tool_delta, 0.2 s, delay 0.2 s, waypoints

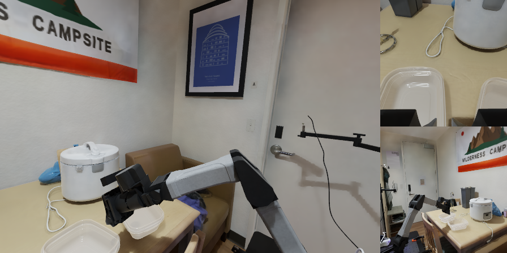R -237 406 467, -77 51 37, 44 0 90, 22. Camera 520, 1 14 99, 100 -7 0

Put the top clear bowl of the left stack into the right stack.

R484497506501498498501
